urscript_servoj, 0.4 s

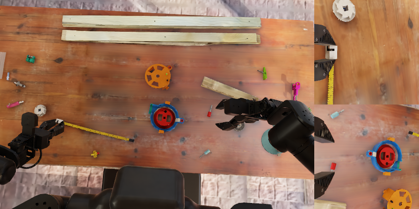R joints -70 -92 77 -133 -34 34 61, 340 -253 125, 0 42 -91, 100 0 0, 59. L joints -86 124 -113 -136 76 32 6, 278 415 26, 51 -10 -86, -18 -98 1, 28. Camera 141 -22 1122, 22 2 -97, 7 -100 0
servoj([-1.2295, -1.5977, 1.3402, -2.3147, -0.5892, 0.5849, 1.0634]) # right
rq_move(115) # right
servoj([-1.4944, 2.1611, -1.9803, -2.3732, 1.3285, 0.5657, 0.1011]) # left
rq_move(188) # left

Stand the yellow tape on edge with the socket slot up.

rq_move(112) # right
servoj([-1.5007, 1.7208, -1.6603, -2.0843, 1.9709, 1.1678, 0.4986]) # left
rq_move(255) # left
